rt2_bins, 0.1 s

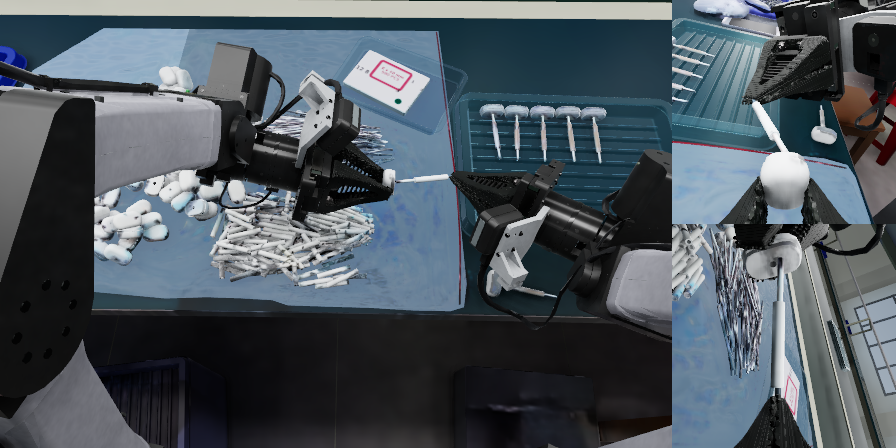R 333 -140 92, 56 81 -16, 44 -13 89, 1. L 319 -47 101, -10 -97 -24, -97 5 23, 19. Camera 60 -10 557, 42 2 -91, 2 -100 -1

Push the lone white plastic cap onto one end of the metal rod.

0 128 128 128 128 128 128 255 128 128 128 128 128 128 255
